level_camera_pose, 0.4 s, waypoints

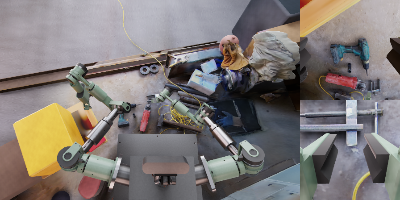R 73 1427 547, -4 95 31, 99 0 14, 29. L -406 1082 406, -3 100 0, -1 0 100, 75. Camera 1491, 1 93 36, 100 -1 0
R518857387496595531599500514029 L398771351497600500499500600075

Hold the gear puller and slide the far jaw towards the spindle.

R519864387497595532599498515030
